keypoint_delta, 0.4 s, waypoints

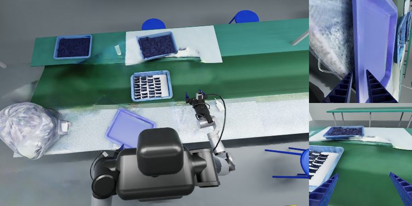R 291 1121 454, -21 28 94, 98 -1 22, 103. L -257 1241 45, 16 61 78, 25 -79 56, 30. Camera 1273, -1 95 31, 100 1 0

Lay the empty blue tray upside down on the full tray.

R500500500 L501501501494522483508475517
